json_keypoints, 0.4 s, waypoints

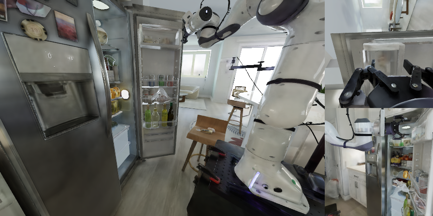R 614 -390 1524, 74 -68 0, 2 3 -100, 77. Camera 133 544 1203, 55 -77 -31, -81 -59 3
{"arm": {"points": [525.2, -309.3, 1524.5, 612.5, -391.9, 1572.6, 614.7, -389.0, 1475.6]}}

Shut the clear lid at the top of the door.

{"arm": {"points": [572.1, -328.7, 1598.4, 661.2, -392.9, 1669.3, 674.5, -403.7, 1567.0]}}
